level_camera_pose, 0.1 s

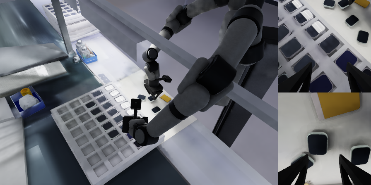R 75 813 778, -1 100 -1, 48 0 -87, 49. L -13 726 530, 5 70 71, 100 0 -7, 55. Camera 846, 0 71 70, 100 0 0
R519703444499600499548500413049 L497681382505570571600500493055

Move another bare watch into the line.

R519705446499600500547500412051 L497681382505570571600500493054
